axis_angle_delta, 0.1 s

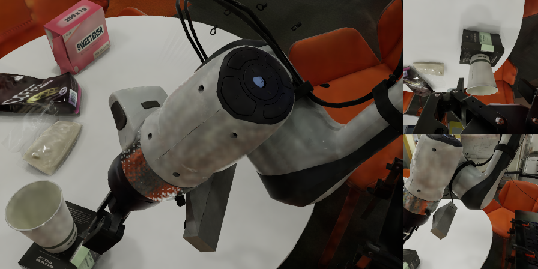R 582 316 239, 53 16 -84, -26 97 2, 88. Camera 326 486 755, 30 -54 -79, -87 -49 0

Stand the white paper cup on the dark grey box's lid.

done
